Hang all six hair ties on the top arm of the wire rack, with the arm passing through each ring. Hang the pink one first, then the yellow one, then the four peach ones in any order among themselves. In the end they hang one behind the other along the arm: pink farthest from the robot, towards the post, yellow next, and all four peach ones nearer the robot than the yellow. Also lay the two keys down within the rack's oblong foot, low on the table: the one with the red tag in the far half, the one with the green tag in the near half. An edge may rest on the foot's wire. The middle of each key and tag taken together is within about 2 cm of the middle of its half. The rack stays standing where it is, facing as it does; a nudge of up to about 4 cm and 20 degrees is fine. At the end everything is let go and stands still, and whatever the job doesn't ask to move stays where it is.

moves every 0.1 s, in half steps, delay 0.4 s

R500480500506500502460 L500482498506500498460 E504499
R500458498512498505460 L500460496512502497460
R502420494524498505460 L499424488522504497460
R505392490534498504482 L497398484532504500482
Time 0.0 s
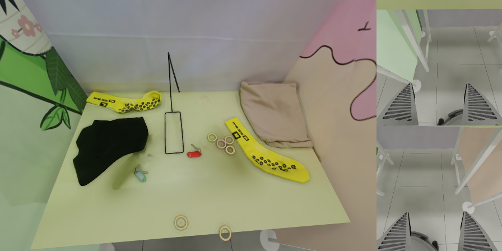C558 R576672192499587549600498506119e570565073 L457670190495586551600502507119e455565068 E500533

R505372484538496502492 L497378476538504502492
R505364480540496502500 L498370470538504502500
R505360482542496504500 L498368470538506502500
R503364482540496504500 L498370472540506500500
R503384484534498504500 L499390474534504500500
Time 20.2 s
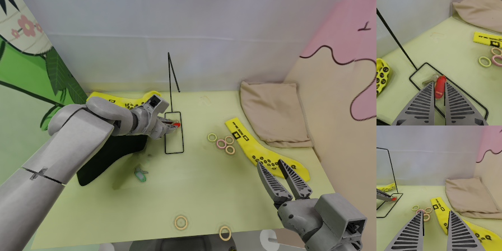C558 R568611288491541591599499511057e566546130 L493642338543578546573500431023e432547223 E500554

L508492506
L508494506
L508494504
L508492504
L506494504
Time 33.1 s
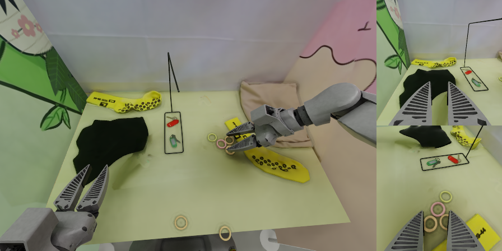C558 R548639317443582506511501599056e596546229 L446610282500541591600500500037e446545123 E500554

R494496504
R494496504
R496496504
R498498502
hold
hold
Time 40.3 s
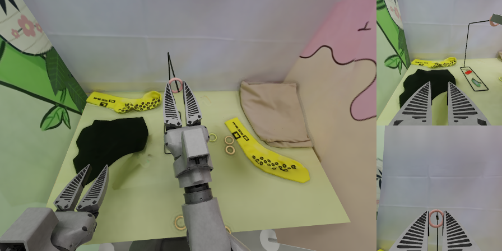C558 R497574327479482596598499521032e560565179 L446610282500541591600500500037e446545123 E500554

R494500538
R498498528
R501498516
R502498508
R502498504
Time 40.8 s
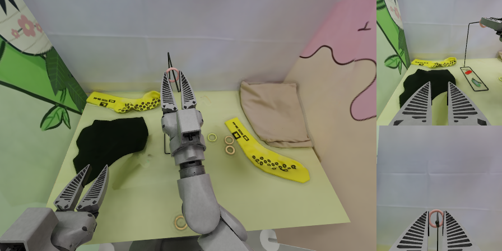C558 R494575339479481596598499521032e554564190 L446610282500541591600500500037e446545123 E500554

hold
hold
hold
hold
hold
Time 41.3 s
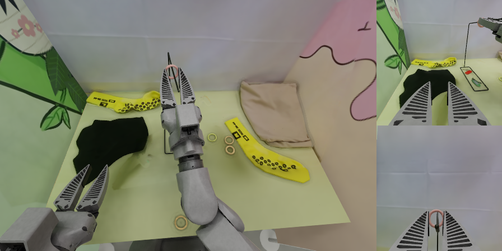C558 R494575342479481596598499521032e553564193 L446610282500541591600500500037e446545123 E500554

hold
R500500500500500500526
R500500500500500500526
R505512486500500500517
R507524474
R518552457484500497500
R525570445468500492500
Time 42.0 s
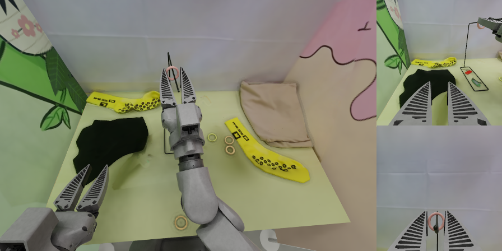C558 R494575342480481596598499521047e553564192 L446610282500541591600500500037e446545123 E500554

R545590441455500489500
R556600439449500487500
R561602441449500487500
R565600448449500487500
R569596458449498487500
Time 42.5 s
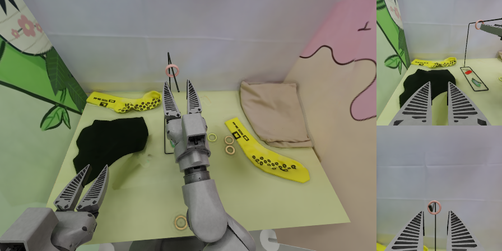C558 R499583335480494598598501520056e558565183 L446610282500541591600500500037e446545123 E500554

R568594464451498489500
R570592472451500489500e492504528
R569590478451500487500e481504553
R559582489453498489500
R556578497454498491500
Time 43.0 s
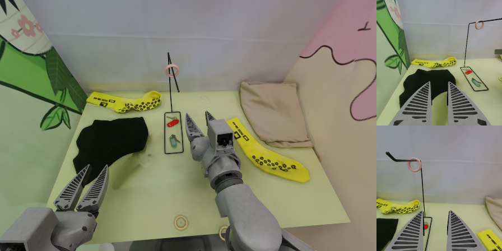C558 R516607324482539590598501519056e568565172 L446610282500541591600500500037e446545123 E500554

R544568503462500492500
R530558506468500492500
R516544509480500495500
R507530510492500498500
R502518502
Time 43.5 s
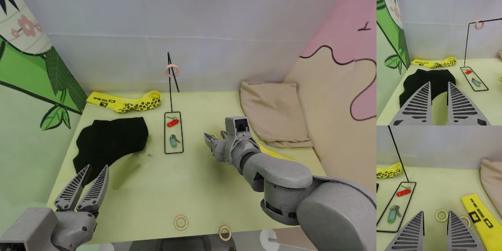C558 R533630321487574566598500519056e565566187 L446610282500541591600500500037e446545123 E500554

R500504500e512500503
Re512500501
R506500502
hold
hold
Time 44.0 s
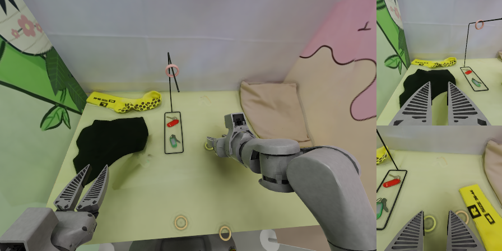C558 R536638322489582556598501519056e562564198 L446610282500541591600500500037e446545123 E500554

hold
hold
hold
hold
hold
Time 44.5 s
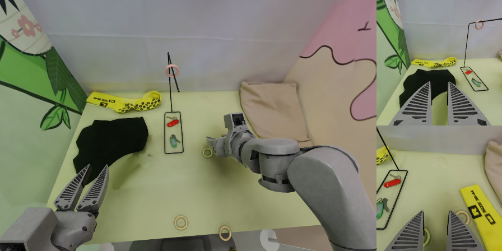C558 R536638322489582556598500519056e564565198 L446610282500541591600500500037e446545123 E500554

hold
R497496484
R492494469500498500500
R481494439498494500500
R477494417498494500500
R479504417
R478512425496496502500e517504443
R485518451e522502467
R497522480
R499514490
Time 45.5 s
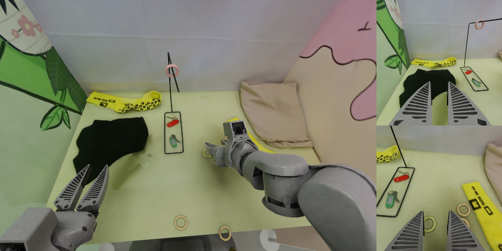C558 R533635312488581557598499521056e564566190 L446610282500541591600500500037e446545123 E500554

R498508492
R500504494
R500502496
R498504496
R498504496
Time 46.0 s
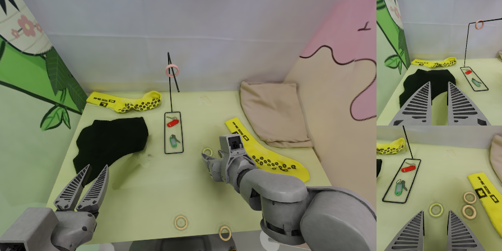C558 R530638305487582556597500523056e567566183 L446610282500541591600500500037e446545123 E500554

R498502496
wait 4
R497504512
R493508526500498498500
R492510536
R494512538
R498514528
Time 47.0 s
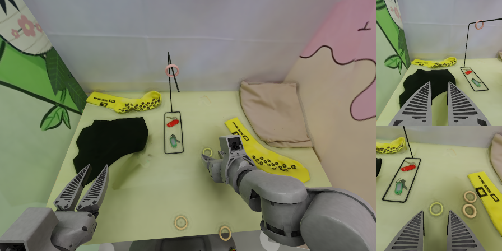C558 R530639304487582555597500523056e567566184 L446610282500541591600500500037e446545123 E500554

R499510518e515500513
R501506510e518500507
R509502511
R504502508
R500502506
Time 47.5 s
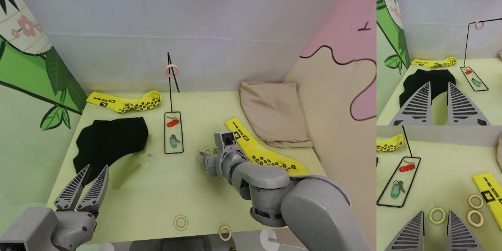C558 R528643309487582555597500524056e566566188 L446610282500541591600500500037e446545123 E500554

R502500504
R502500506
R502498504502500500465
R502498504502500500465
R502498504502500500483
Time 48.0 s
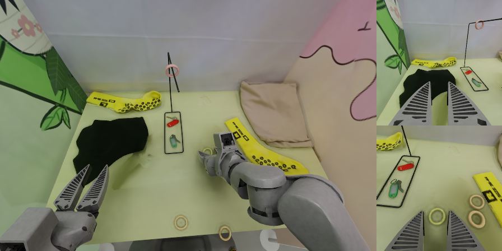C558 R528645310487582555597499523056e568566189 L446610282500541591600500500037e446545123 E500554

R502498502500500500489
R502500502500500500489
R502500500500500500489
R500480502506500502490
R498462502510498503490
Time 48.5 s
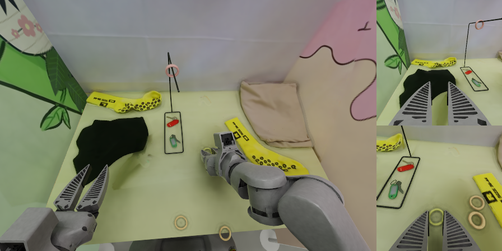C558 R528644310487582556597500523033e569566189 L446610282500541591600500500037e446545123 E500554

R488430499526496505490
R480406501537494510490
R465396490545494515490
R459388490549494515490
R449388487549496515490
R448386491551498515490
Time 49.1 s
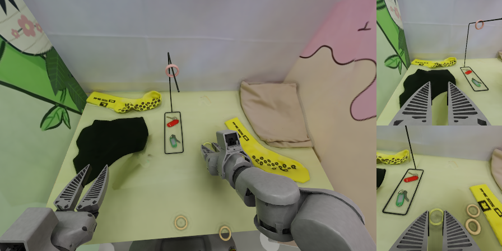C558 R526633312483573566597499525033e573566182 L446610282500541591600500500037e446545123 E500554

R446384491551500517490
R450388491549504517490
R452390493549506517490
R454388497549508517490
R464400502541508512490
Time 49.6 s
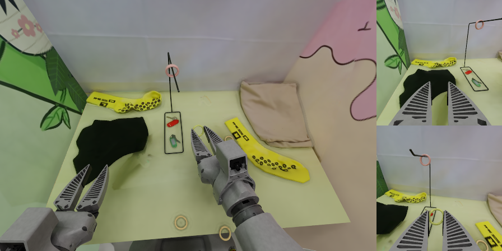C558 R514603311473533590596499529032e582563163 L446610282500541591600500500037e446545123 E500554

R472412504535508510490
R486436503526506507490
R494456504516504507490
R498476504508502504490
R498490502
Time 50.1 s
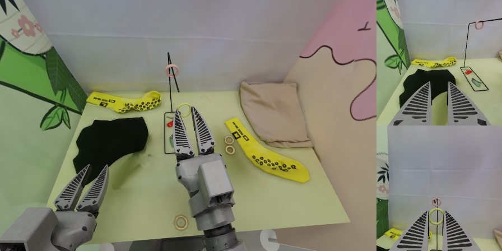C558 R502576309476491597597499524032e575563162 L446610282500541591600500500037e446545123 E500554

R500496502
R500496502
R500496500
R500496500
hold
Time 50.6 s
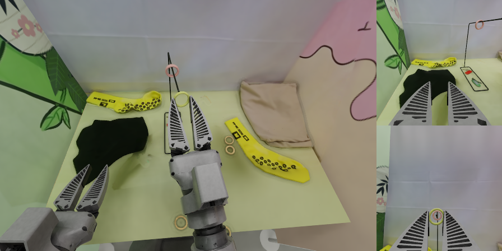C558 R501569310479481596598500521032e570564165 L446610282500541591600500500037e446545123 E500554

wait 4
R497502510
R495506522
R492508536
R489510543
R491512548
R491516550
R491514552
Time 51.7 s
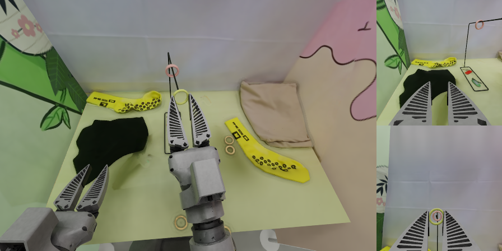C558 R500570312479481596598500521032e569565168 L446610282500541591600500500037e446545123 E500554

R491508552
R493502554
R493500554
R493504552
R495506550
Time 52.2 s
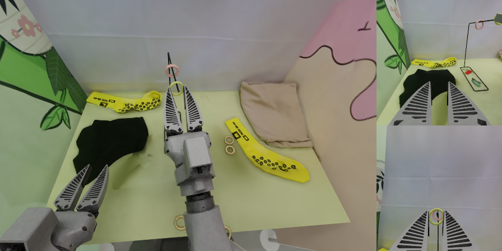C558 R497574324479481596598500521032e564566178 L446610282500541591600500500037e446545123 E500554

R498504538
R498502528
R501502516
R504500508
R504500504
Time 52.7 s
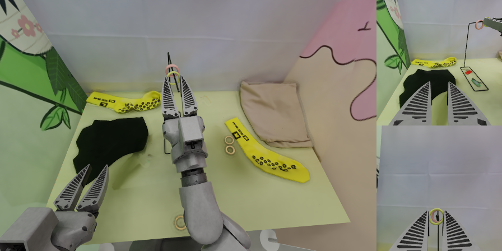C558 R495576335479481596598500521032e558565188 L446610282500541591600500500037e446545123 E500554

R504500502
hold
hold
hold
hold
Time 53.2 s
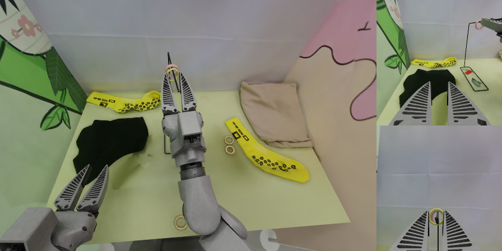C558 R494576338479481596598500521032e556565191 L446610282500541591600500500037e446545123 E500554

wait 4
R500504500500500498526
R500504500500500498526
R505516486500500498518
R508526472
R517544441490498497500
R525556417480498497500
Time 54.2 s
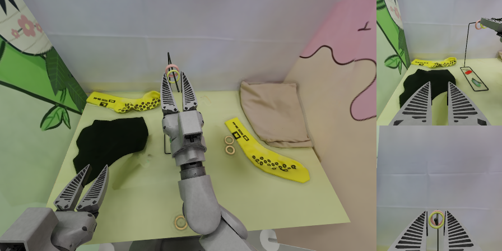C558 R495576338479481596598500521046e557565190 L446610282500541591600500500037e446545123 E500554

R536572396468498492500
R545576384463498490500
R549576375459498490500
R549574373459498490500
R549570373459498490500e554454389
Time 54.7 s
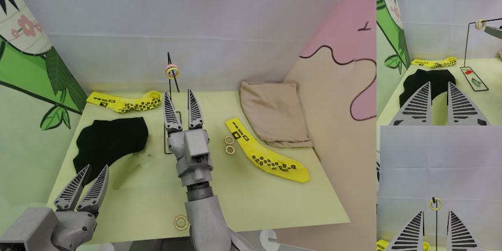C558 R499584326478490597598500522056e564565179 L446610282500541591600500500037e446545123 E500554

R551568375459498490500e548448399
R550566371458496492500
R551564373461496490500
R551564373461498490500
R553562375459498490500
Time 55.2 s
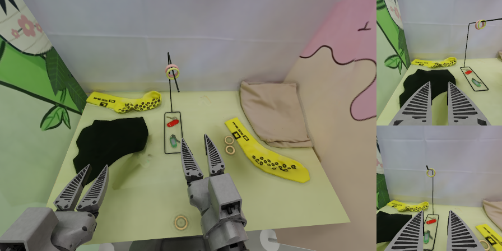C558 R512601297478526594597499523056e581558151 L446610282500541591600500500037e446545123 E500554

R553562375459498490500
R551562377461498490500
R551566381461498490500
R551566387463496490500e494470468
R541562410469498490500e485484477
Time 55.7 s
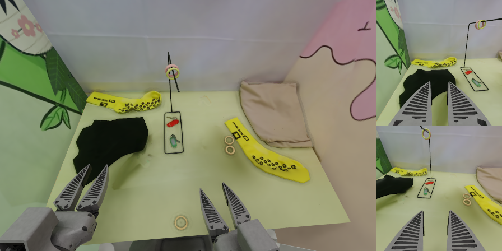C558 R526616267480559578597500525056e591545134 L446610282500541591600500500037e446545123 E500554

R528560426472500492500
R520544463486500495500
R511536485
R504520496
R502506502
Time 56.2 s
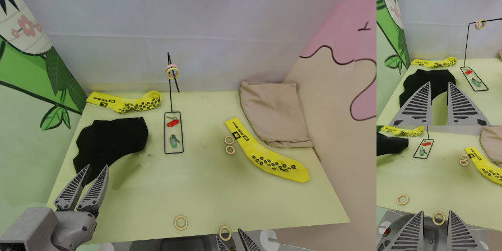C558 R538632241485582556596500527056e592538127 L446610282500541591600500500037e446545123 E500554

R498498502
hold
R497502516
R494506530
R492514534
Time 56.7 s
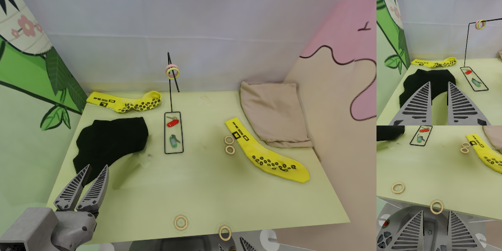C558 R540638237486584552596499527056e592539127 L446610282500541591600500500037e446545123 E500554

R490520533
R493520524
R495516514
R496510506
R496506506
R496504506
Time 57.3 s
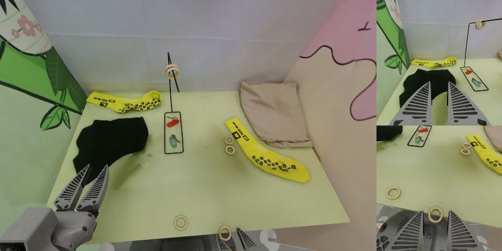C558 R539641243486584552596499527056e590543131 L446610282500541591600500500037e446545123 E500554

R498502506
R498500506
R498500506
R498498506502500502465
R498498506502500502465
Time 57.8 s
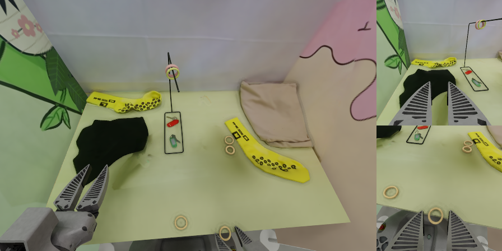C558 R539644243486584552596499527056e589545132 L446610282500541591600500500037e446545123 E500554

R502500506502500500483
R502502502500500500495
R502502500500500500495
R502502500500500500496
R500484504504500500506
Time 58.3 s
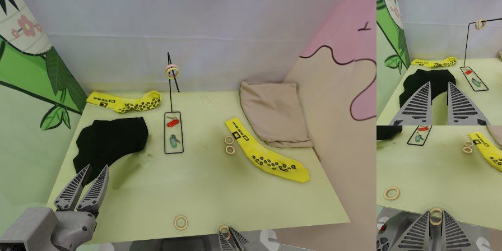C558 R538644244485584552596500527026e589544132 L446610282500541591600500500037e446545123 E500554

R498466506506500500500
R487438523518498505500
R478418539528496508500
R461406554533496510500
R452402567537496512500
R447402577539496514500
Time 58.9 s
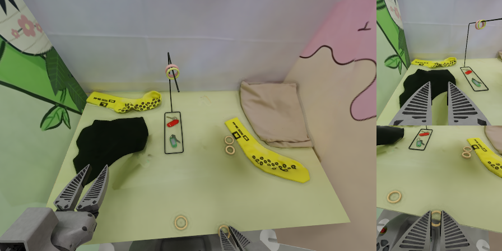C558 R538639246485581556596500527021e591543131 L446610282500541591600500500037e446545123 E500554

R447408581539496514500
R447410589539498512500
R447408593541500512500e468538526
R446406597541502514500e456546532
R446408595541504514500
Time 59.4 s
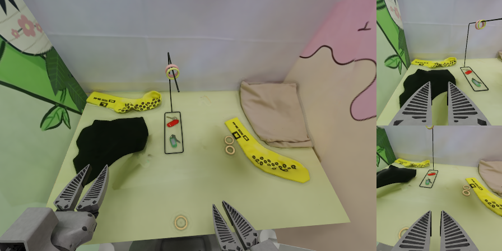C558 R527616262476559577595500530021e595540130 L446610282500541591600500500037e446545123 E500554

R448408597541506514500
R450408599541508514500
R452408597541508512500
R456408596539508510500
R465420580533508510500
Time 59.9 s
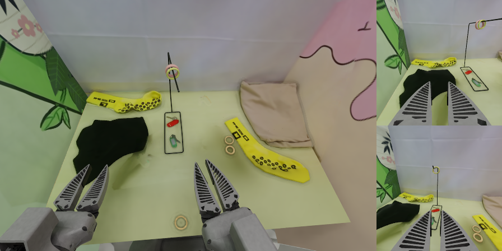C558 R513594284472526592596499529021e587550138 L446610282500541591600500500037e446545123 E500554

R472430567530506508500
R481448545520504505500
R488460529514504505500
R493476514508502502500
R496488506
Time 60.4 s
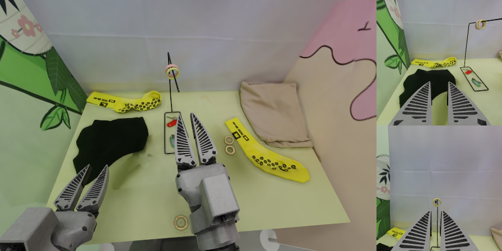C558 R503575305477493597597499523021e573561155 L446610282500541591600500500037e446545123 E500554

R498494502
R498496500
R498496500
R498494500
R498496500
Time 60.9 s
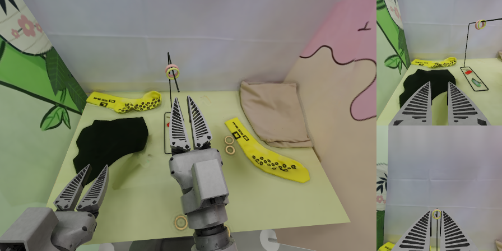C558 R501569310479485597598499521021e568563161 L446610282500541591600500500037e446545123 E500554

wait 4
R503512486500500500536
R506524472500500500536
R507552446484496497520
R508572426470492494500
R511592406459490490500
R516604397451488485500
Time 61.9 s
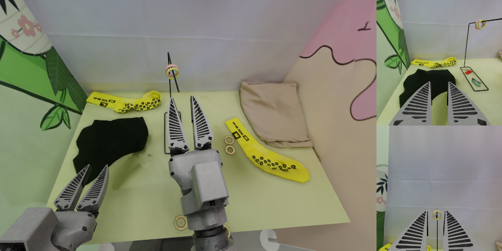C558 R501569309480484597598500521045e569562160 L446610282500541591600500500037e446545123 E500554

R514606391449488483500
R512606389449488483500
R512606391449488483500
R510604390451488483500
R510604392451488481500
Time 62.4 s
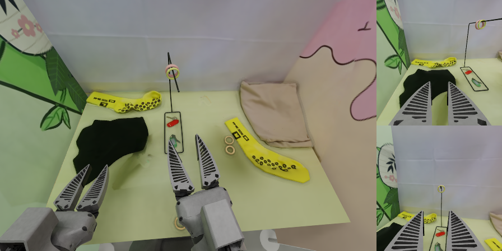C558 R503587289472514595596500528056e579555144 L446610282500541591600500500037e446545123 E500554

R510604394451488481500
R510602404455488481500e470502492
R507600412457488480500
R506588432463490482500
R499572454471492488500
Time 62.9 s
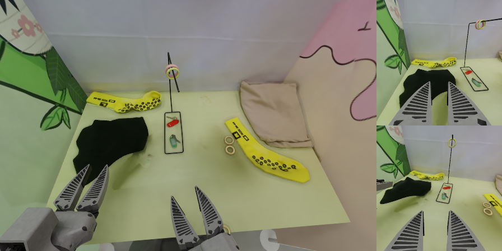C558 R505613263469556577592500538056e583547133 L446610282500541591600500500037e446545123 E500554

R497554476482496493500
R498540492492498498500
R498522496
R500506498
hold
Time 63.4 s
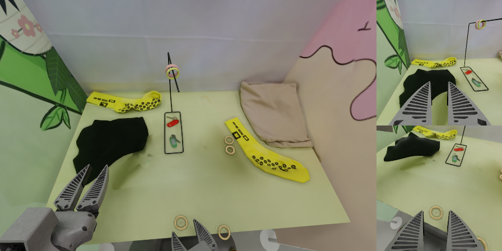C558 R507634246473581553589500546056e576550136 L446610282500541591600500500037e446545123 E500554

hold
R493506512
R489510523
R486520527
R489528523
R491524516
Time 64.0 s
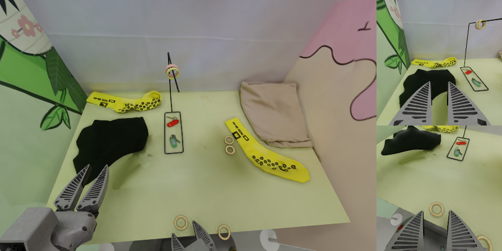C558 R506638246473582551588500547056e574552138 L446610282500541591600500500037e446545123 E500554

R493518510
R496510502
R498504500
R498504500
R498506500
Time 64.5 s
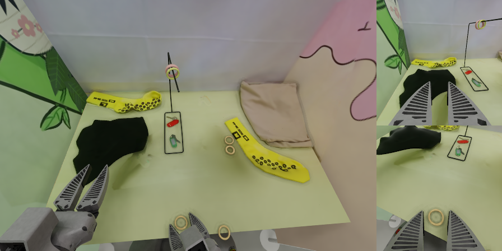C558 R504643251473582551588500547056e571555143 L446610282500541591600500500037e446545123 E500554

R498504500
R498504498
hold
hold
hold
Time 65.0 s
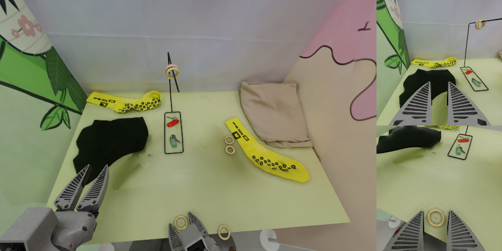C558 R504645251473582551588500547056e571555143 L446610282500541591600500500037e446545123 E500554

hold
hold
hold
hold
hold
R500502500
R500504500
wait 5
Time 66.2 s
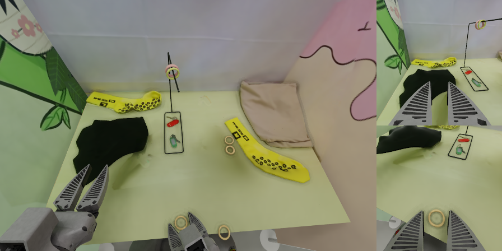C558 R503645251473582551589500547057e571556143 L446610282500541591600500500037e446545123 E500554

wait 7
R502500498
R502498498
R502498498500500498464
R502500498500502498464
R502500498500500498483
R502502498500500498489
R502502498500500498489
R502502498500500500489
R502482500504500502490
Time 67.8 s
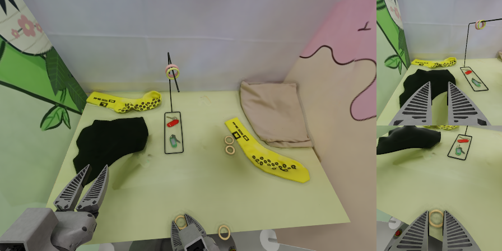C558 R503645252473582551589500546033e571555143 L446610282500541591600500500037e446545123 E500554

R502464506506500502490
R501432526520502509490
R500410540529502516490
R497396556537502518490
R500388572541504520490
